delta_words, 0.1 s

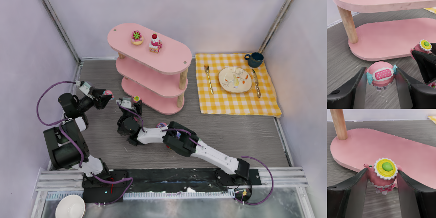R -151 850 540, 21 -7 97, 97 -8 -22, 41. L -287 793 546, 66 5 75, 75 1 -66, 41. Camera 955, -1 87 50, 100 1 0

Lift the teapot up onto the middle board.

R up 74 near 19 tipaway 2 cw 1 tipleft 5 close 41 L close 41
